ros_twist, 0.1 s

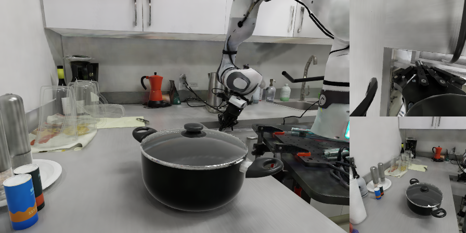R 318 -375 -43, 43 -9 -90, -83 -42 -36, 0. Camera 427 687 282, 13 -96 -23, -99 -13 0

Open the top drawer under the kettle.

twist: {linear: {x: -0.030, y: 0.082, z: 0.003}, angular: {x: -0.06, y: 0.28, z: 0.18}}
gripper: {position: 0.000}
